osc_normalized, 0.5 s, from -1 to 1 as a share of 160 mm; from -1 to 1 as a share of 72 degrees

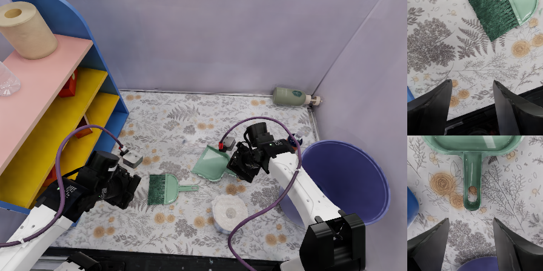R 333 -187 106, 18 35 -92, 89 -45 1, 52. L 227 201 163, 40 -21 -89, -45 -89 0, 46. Camera 48 -37 864, 49 0 -87, 2 -100 2

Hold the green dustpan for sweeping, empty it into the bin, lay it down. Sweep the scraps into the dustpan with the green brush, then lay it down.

[0.001, -0.001, 0.001, 0.000, 0.000, 0.000, -0.24, 0.000, 0.000, 0.000, 0.000, 0.000, 0.000, -0.09]
